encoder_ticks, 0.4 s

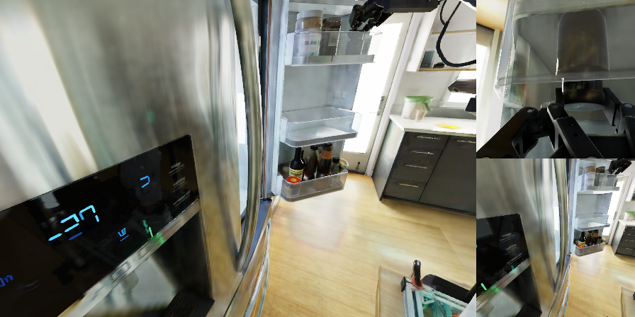R joints -23 2 -27 -54 2 105 -2, 428 -461 705, 50 -56 -66, 74 67 -1, 43. Camera 322 455 607, 52 -74 -43, -82 -57 -3
1790,2073,1741,1428,2075,3245,2029,43

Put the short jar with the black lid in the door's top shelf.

1793,2065,1742,1420,2072,3249,2029,3
